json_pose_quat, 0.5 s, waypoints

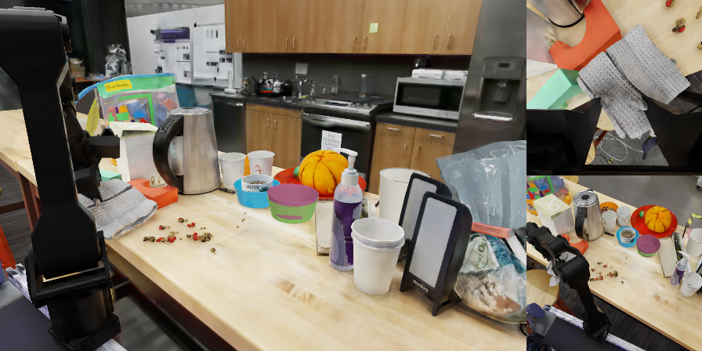R 213 307 75, 32 5 -95, -55 -80 -23, 53. Camera -166 -405 357, 78 54 -33, 57 -82 0
{"arm": {"position": [0.213, 0.307, 0.075], "rotation": [0.076, -0.938, 0.305, -0.145], "gripper": 0.053}}

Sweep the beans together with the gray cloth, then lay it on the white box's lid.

{"arm": {"position": [0.211, 0.313, 0.067], "rotation": [0.076, -0.939, 0.304, -0.145], "gripper": 0.047}}
